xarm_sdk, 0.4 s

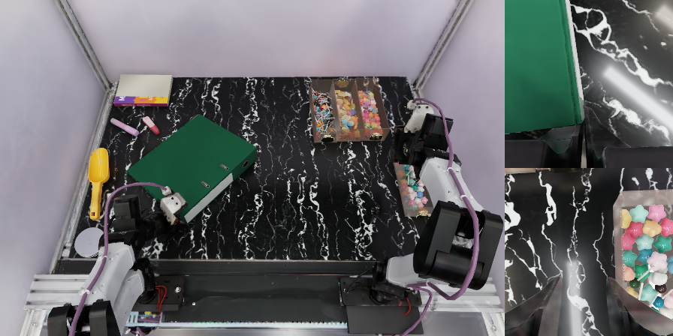R 364 -388 129, 74 -4 -67, -5 -100 0, 32. L 182 227 27, 52 -64 -57, -77 -64 1, 3. Camera -176 9 949, 51 2 -86, 1 -100 -2
right.set_servo_cartesian([363.8, -388.4, 129.0, 179.6, -48.0, -2.6])
right.set_gripper_position(309)
left.set_servo_cartesian([182.1, 226.5, 27.0, 178.6, -55.4, -49.1])
left.set_gripper_position(25)

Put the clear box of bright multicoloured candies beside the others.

right.set_servo_cartesian([342.1, -406.8, 117.6, 180.5, -47.2, -0.5])
right.set_gripper_position(310)
left.set_servo_cartesian([182.0, 226.4, 27.0, 178.6, -55.4, -49.0])
left.set_gripper_position(0)
